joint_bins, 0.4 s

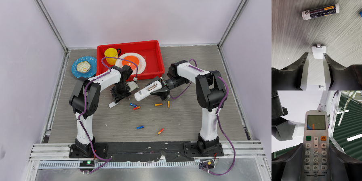R joints 20 117 82 -85 -83 60, 252 -32 216, -39 92 -9, -92 -39 0, 47. L joints -29 114 81 -59 -2 34, 298 168 28, -3 5 -100, -89 -46 0, 28. Camera -176 18 947, 50 3 -86, -1 -100 -4

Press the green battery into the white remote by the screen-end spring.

128 128 129 129 128 129 104 121 139 154 117 128 179 81
